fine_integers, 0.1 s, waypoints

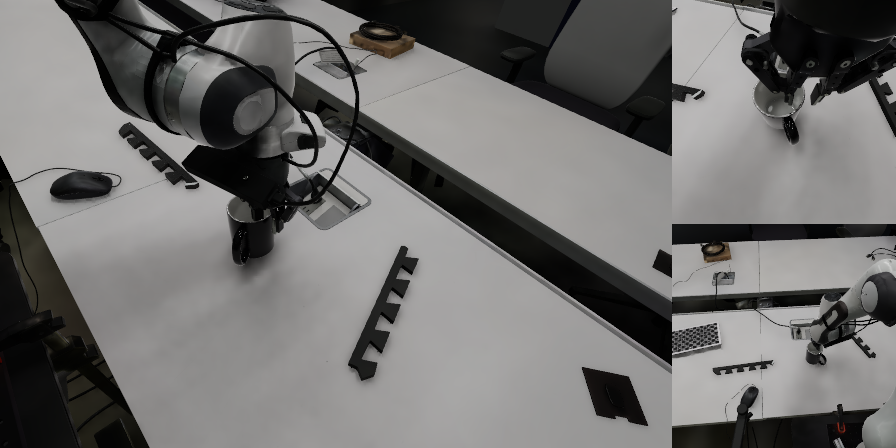R 539 92 82, 0 0 -100, 31 -95 0, 36. Camera 296 -299 552, 51 48 -71, 75 -65 10
53859,9228,8247,31002,4937,16,3600

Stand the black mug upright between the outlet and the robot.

53821,9185,8570,30950,4990,-28,3635
